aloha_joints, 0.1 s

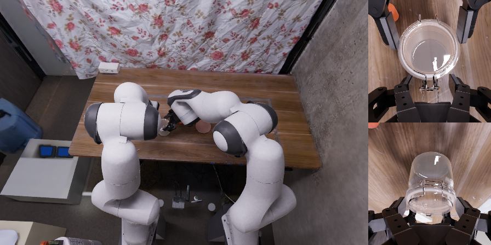R joints 25 27 9 -119 75 150 12, 494 162 90, 2 66 -75, -100 2 -1, 73. L joints -17 18 19 -132 -41 139 87, 496 222 63, -5 -34 -94, -99 11 1, 52. Camera -146 45 1141, 53 0 -85, 4 -100 2
[-0.291, 0.323, 0.326, -2.312, -0.718, 2.424, 1.513, 0.61, 0.441, 0.477, 0.165, -2.072, 1.314, 2.619, 0.217, 0.86]

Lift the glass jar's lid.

[-0.273, 0.332, 0.312, -2.289, -0.747, 2.392, 1.543, 0.61, 0.446, 0.505, 0.158, -2.056, 1.297, 2.619, 0.231, 0.39]
